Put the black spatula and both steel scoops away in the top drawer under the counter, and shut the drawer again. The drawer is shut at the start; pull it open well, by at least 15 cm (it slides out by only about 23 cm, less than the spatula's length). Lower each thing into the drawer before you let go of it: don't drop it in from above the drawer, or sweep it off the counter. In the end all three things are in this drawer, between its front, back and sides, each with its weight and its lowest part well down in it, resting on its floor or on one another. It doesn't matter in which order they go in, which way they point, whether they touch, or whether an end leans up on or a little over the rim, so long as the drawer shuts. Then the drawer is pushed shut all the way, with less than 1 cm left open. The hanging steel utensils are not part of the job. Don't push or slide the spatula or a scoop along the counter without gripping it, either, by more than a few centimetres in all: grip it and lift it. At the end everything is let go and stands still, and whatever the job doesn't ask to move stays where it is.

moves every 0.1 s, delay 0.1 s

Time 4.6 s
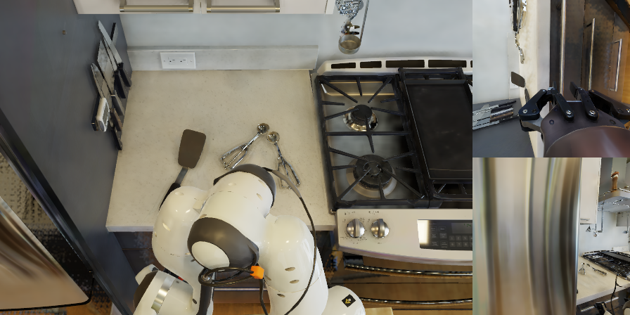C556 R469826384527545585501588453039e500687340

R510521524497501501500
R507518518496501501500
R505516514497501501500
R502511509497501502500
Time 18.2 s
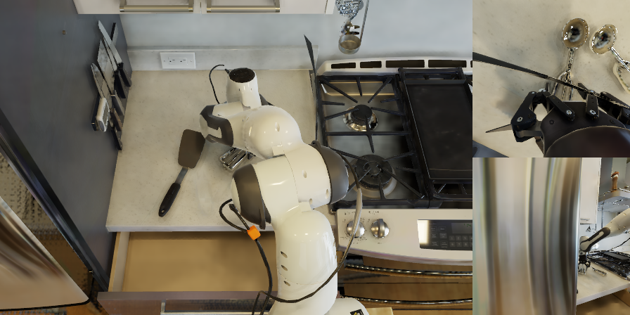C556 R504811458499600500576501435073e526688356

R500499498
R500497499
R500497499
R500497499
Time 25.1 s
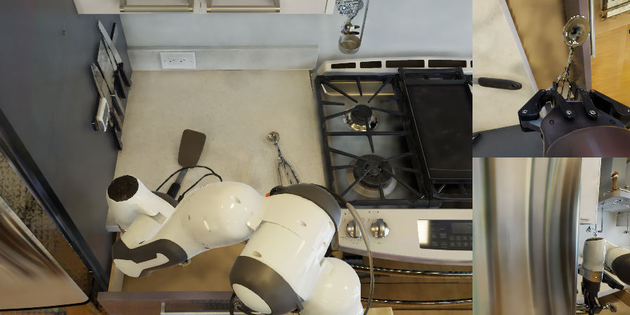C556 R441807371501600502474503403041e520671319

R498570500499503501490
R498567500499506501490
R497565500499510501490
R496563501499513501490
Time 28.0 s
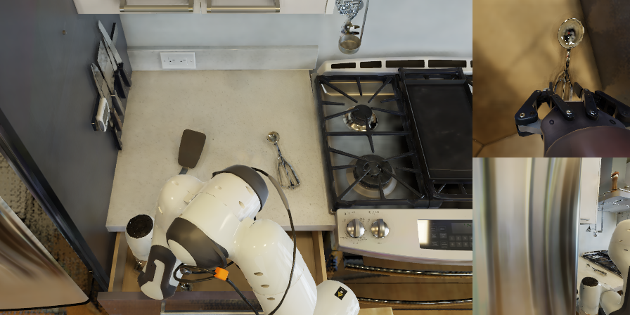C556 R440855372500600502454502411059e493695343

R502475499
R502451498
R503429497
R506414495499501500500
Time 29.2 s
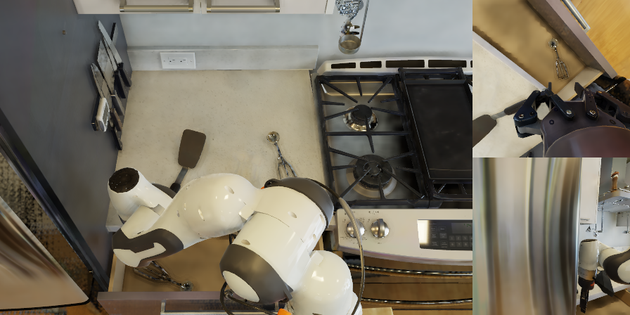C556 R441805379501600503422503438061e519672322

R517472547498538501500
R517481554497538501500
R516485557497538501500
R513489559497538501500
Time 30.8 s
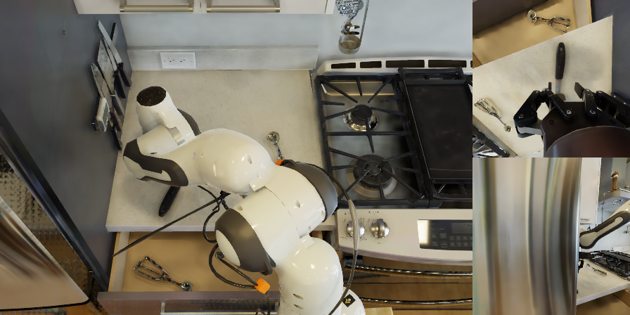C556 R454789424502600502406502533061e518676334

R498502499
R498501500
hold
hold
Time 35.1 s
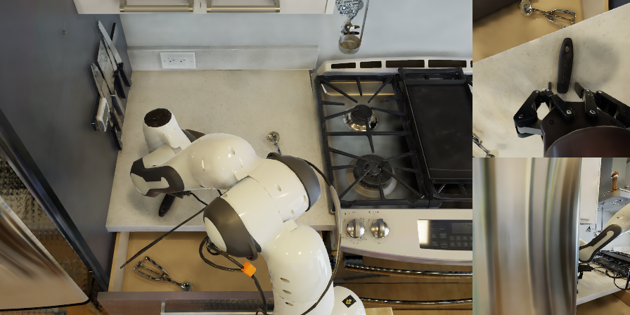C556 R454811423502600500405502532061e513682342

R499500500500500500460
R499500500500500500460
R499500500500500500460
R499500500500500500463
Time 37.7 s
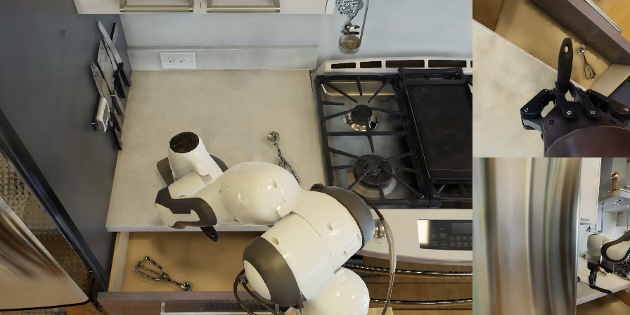C556 R476802395504600499417503444031e530669316

R533496461501461504490
R532497461501461504490
R531497461501461504490
R527497462501463504490
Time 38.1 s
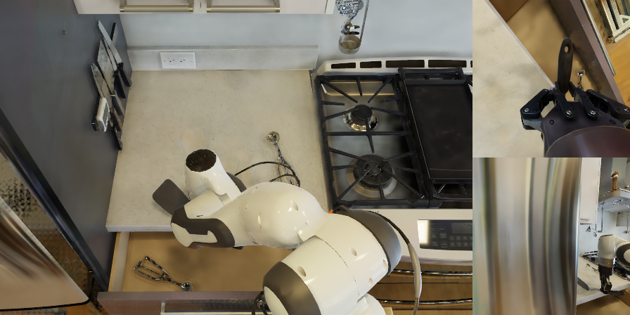C556 R486802384504600499445502416031e538667306

R525497465502465504490
R520497473502471504490
R516496481503476504490
R509495491503484503490
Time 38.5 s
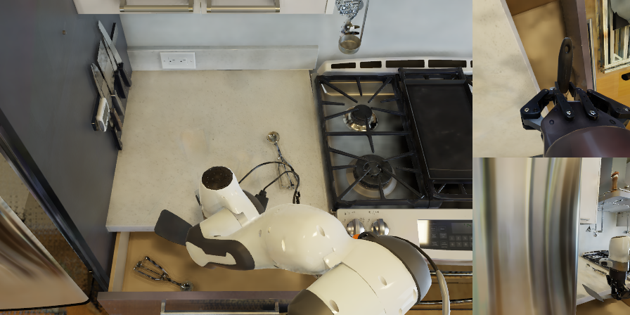C556 R494803373503600499474499403031e546667296

R503495498503490503490
R500495502503494502490
R499496504502496502490
R498497505502497502490
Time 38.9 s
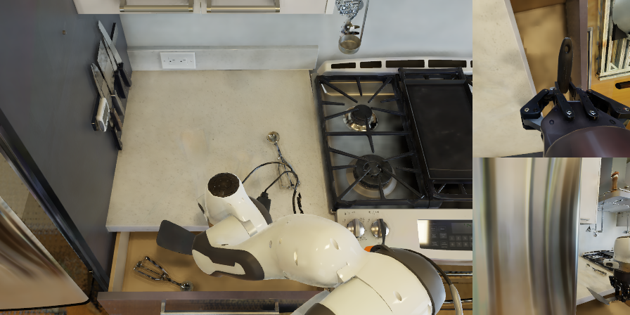C556 R496803370502600500482500402031e550668292

R498497505502497502490
R499497505
R500498503
R500499502
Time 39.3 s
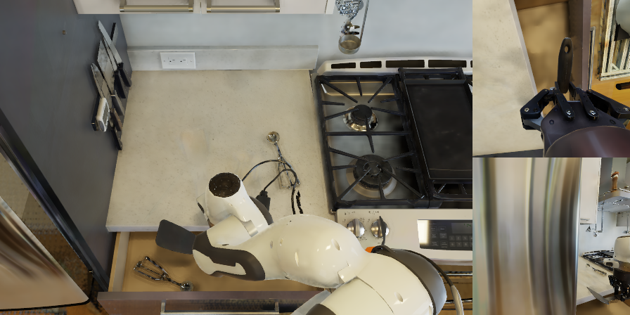C556 R495802371500600501485501401031e550668291

hold
hold
hold
R501511500
R500522500
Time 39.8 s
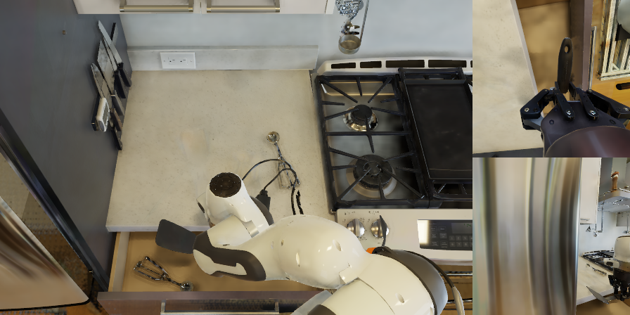C556 R495802371500600502485502401031e550668292

R501541500
R501556500
R501567501498501498490
R501572501497501498490
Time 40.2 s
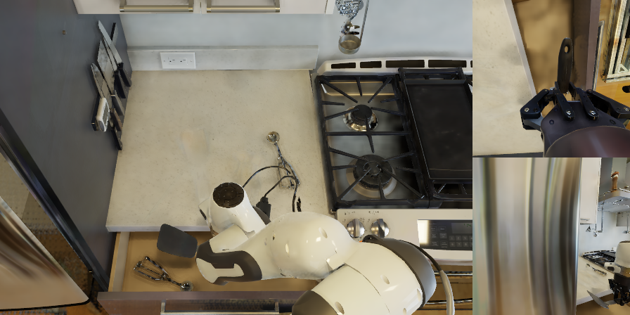C556 R495811371498600504485504401031e545667298

R500575502497501497490
R500576503497501497490
R499573505497503498490
R498570507497505498490
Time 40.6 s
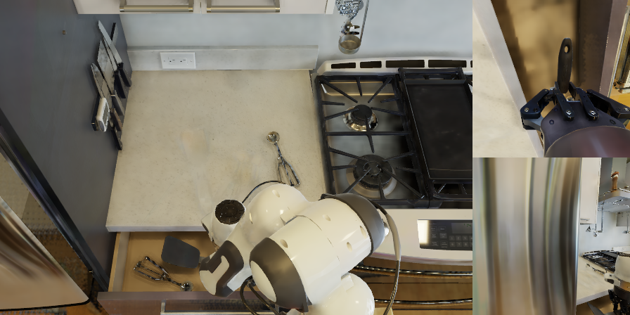C556 R496829370498600504485504401031e531669318

R497556509497515498490
R496543509497524498490
R494531509498532499490
R493523508498536500490
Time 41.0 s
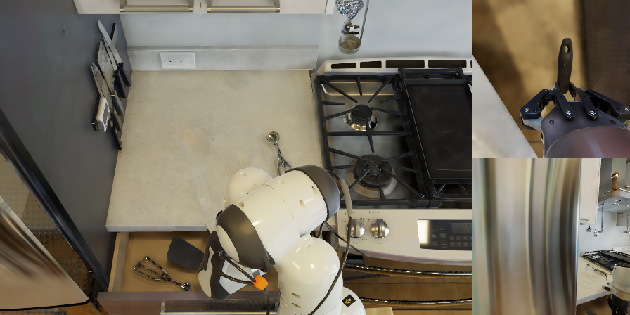C556 R497843372500600503471503404031e519676335

R492519506498537500490
R493518505498538500490
R494517504499535500490
R495518503499532500490
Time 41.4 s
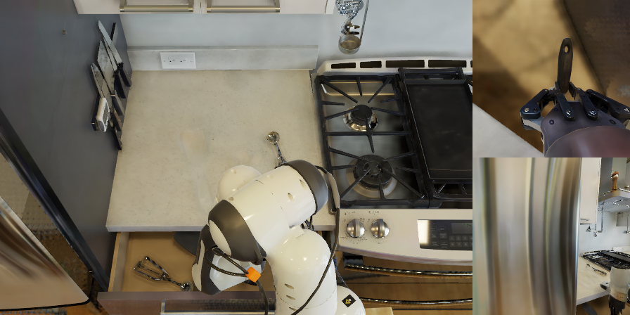C556 R496846375500600502440502420031e515680339

R495520502498523500490
R495523501498516500490
R495525501498510500490
R496527500498507500490
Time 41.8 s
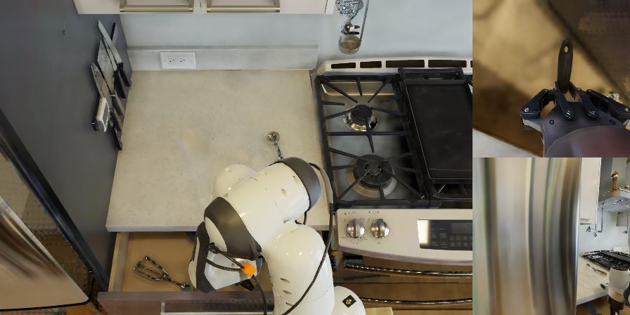C556 R496849376501600503425502434031e513682342

R495523498498505500490
R495518497498504500490
R494514497498504500490
R494510497498504500490
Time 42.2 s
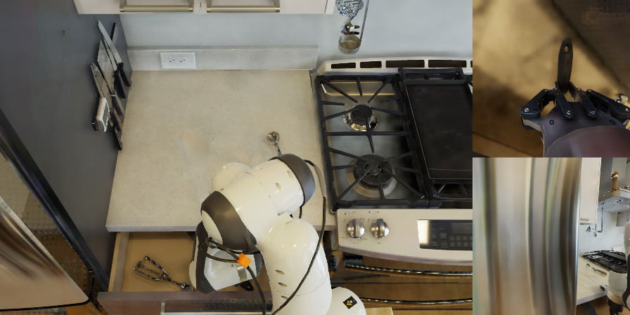C556 R497853376501600502424502435031e511686346

R494509497499504500490
R495508497499504500490
R496508497499503500490
R497506498
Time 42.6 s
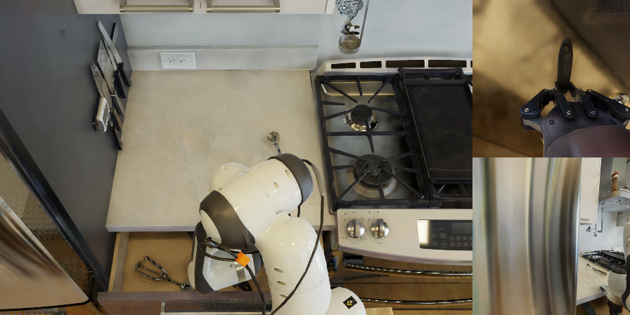C556 R496854376501600502422502437031e511687347

R499504499
hold
hold
R500498501
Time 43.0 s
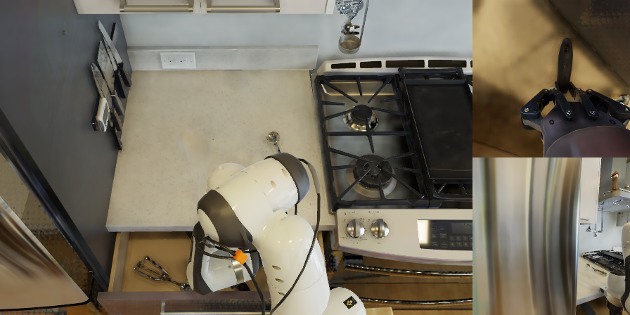C556 R495856376501600501421502438031e510688349

R500498500
R500498500
R500498500
R500498500
R500498500
R500498500
R500498500
R500498500500499500526
R500498500500499500526
R500497500500499500526
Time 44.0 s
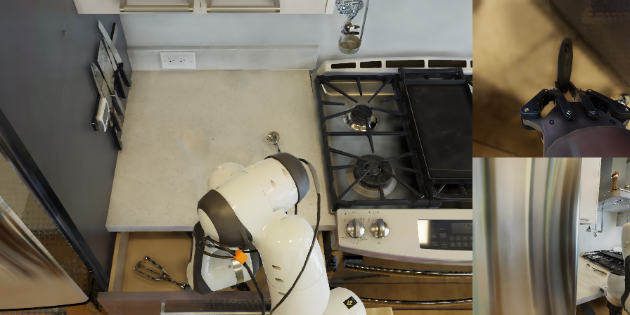C556 R495856376501600501421502438035e510688349

R501498499500499500518
R501487497499499500509
R502476494
R502459491
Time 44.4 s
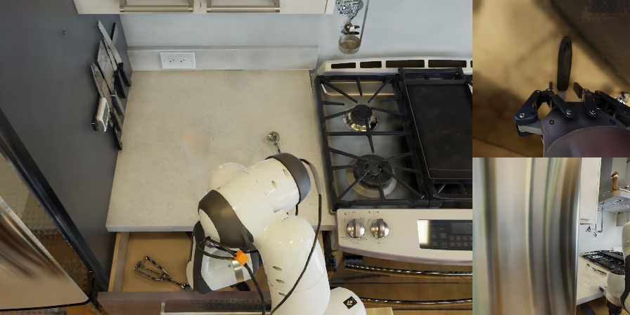C556 R495854376501600502421502438057e511686347

R503446489
R502442488
R500443485
R499449484
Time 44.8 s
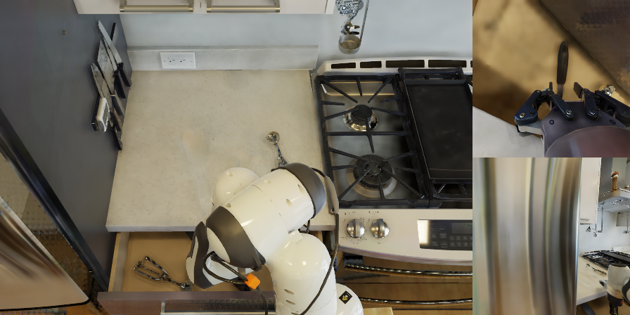C556 R495842377502600502422502437057e516677334

R501454484
R504449488499503500500
R506443492499505500500
R511431500500507501500
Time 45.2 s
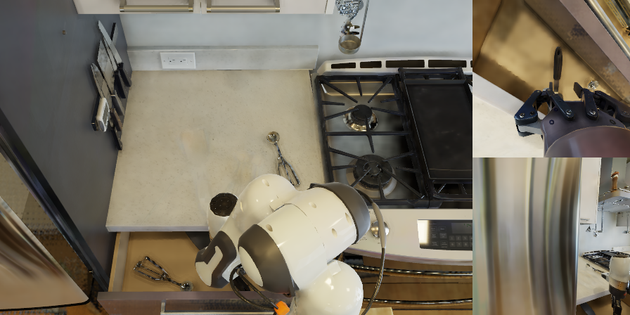C556 R495828374502600501422502437057e531670320

R515422507500509501500
R526424524501510501500
R533430538501511501500e553506456
R541449555501511500500e525504485
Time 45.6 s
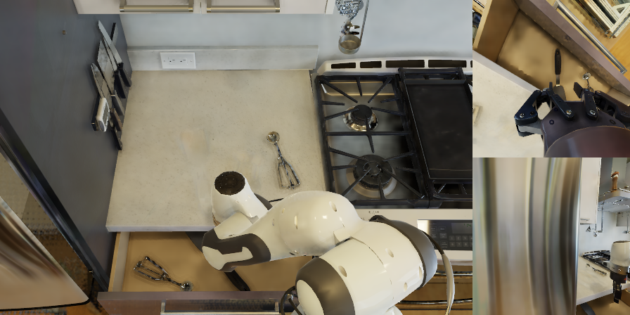C556 R499807378500600500418500443057e550668305

R546468566500511498500
R549483573499509497500
R551492578498508496500
R550496581498508495500
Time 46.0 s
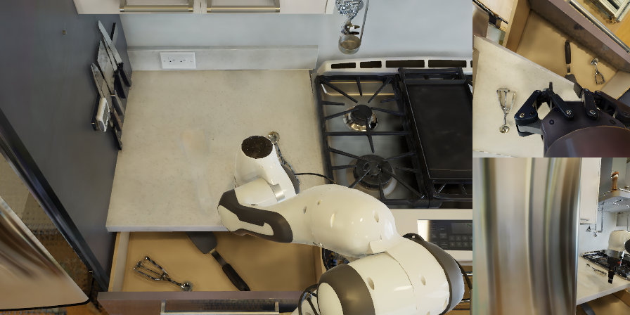C556 R511794395497600503411498454057e557669301

R549498583497508495500
R548498584497508495500
R548498585497508494500
R546499580497507494500
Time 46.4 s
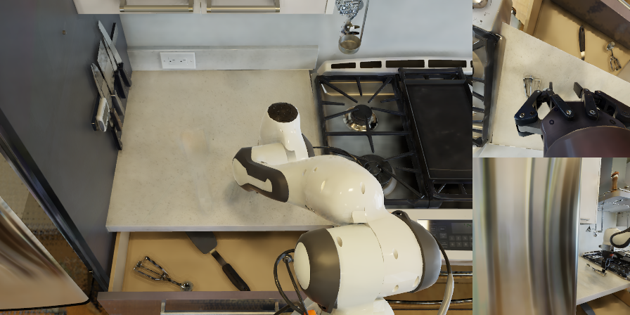C556 R524791417496600503407497463057e549668313

R543499576497507494500
R535502563497505494500
R528503552497503494500
R518505535497501495500
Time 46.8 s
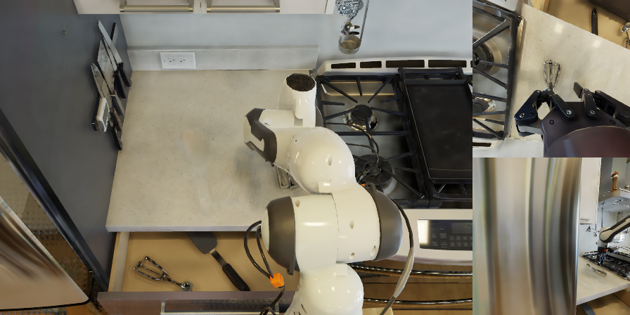C556 R536788436497600503404498471057e538670326

R511505522497500496500
R506505513498500497500
R505504508498499497500
R504503506
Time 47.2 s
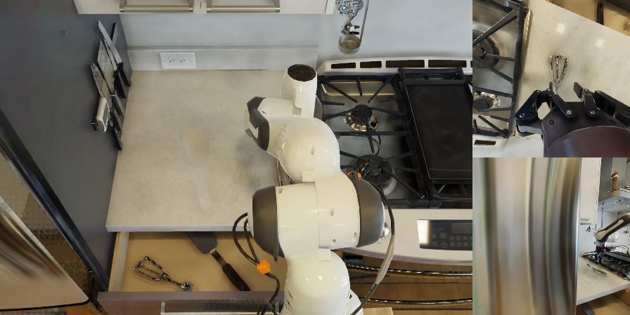C556 R538789441499600502404500472057e533672332

R504503506
R504503506
R503503505
R501503503
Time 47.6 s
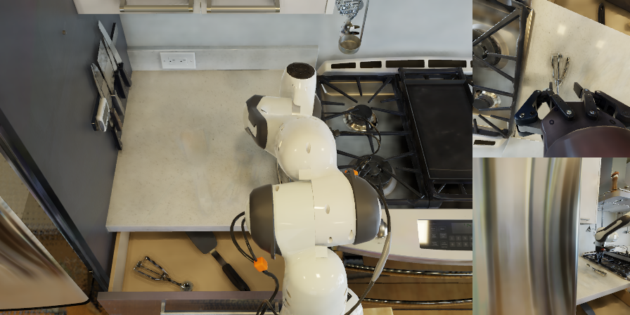C556 R539789442501600501404501471057e532673333

hold
hold
hold
R499498498
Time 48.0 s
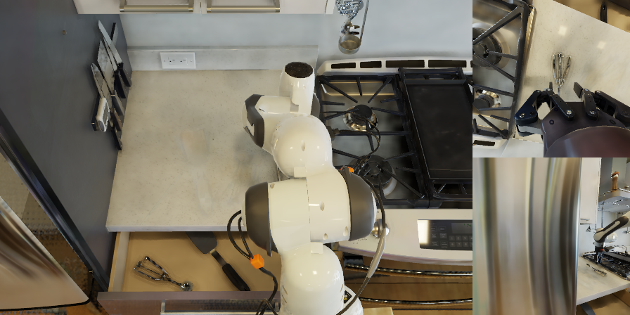C556 R540790443502600500404502471057e531674335

R499498498
R499498498
R499498498
R499498498
R499498498
R499498498
R499499498
R499500498
hold
R499501498
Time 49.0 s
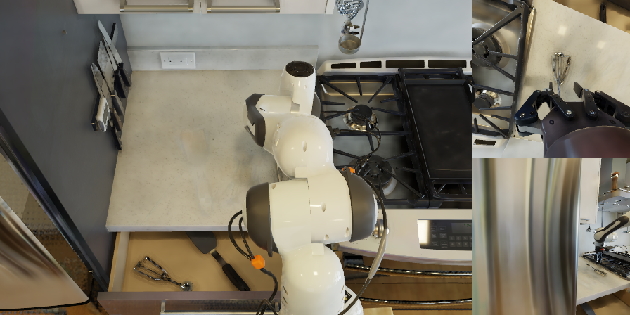C556 R539789443502600500404502471057e531674334

R499501498
hold
hold
hold
hold
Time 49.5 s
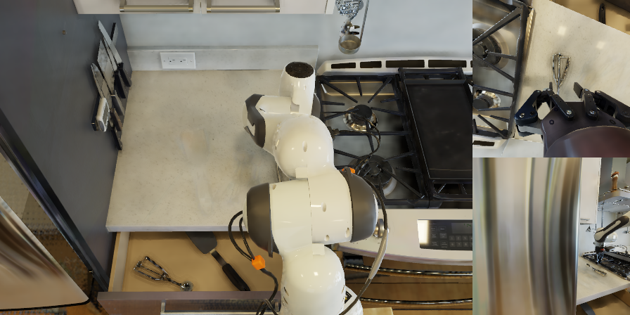C556 R539789442501600500404501471057e532673334

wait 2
R501508500501500500516
R501516500501500500516
R500529500501499500513
R500537501
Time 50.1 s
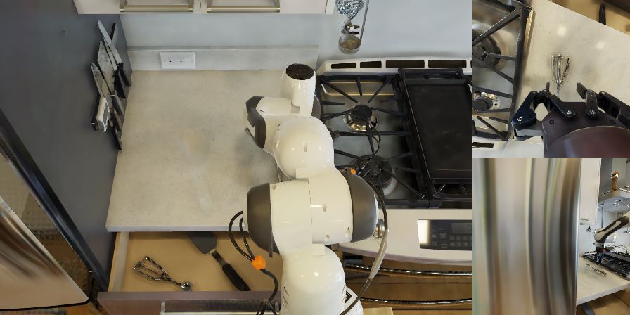C556 R539791442501600500404501471071e531674334

R500539502
R501537505
R502533506
R503528507
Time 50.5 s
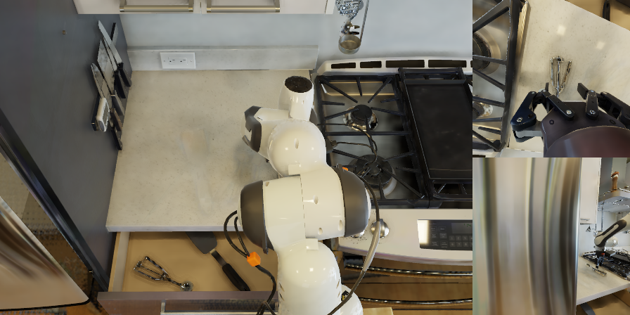C556 R538800440500600500405500470073e529675337

R504524508
R504520508
R503518507
R503517507
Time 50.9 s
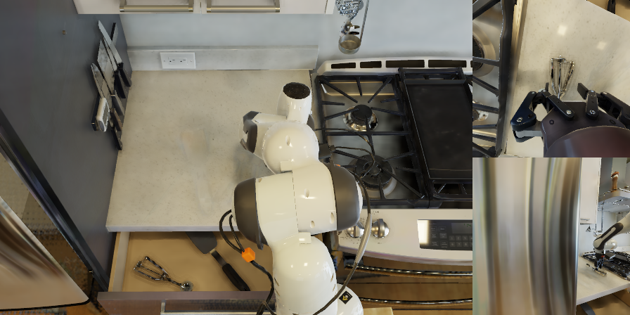C556 R538805440501600500405501470073e527677340

R503517507
R503517507
R503515507
R503512506
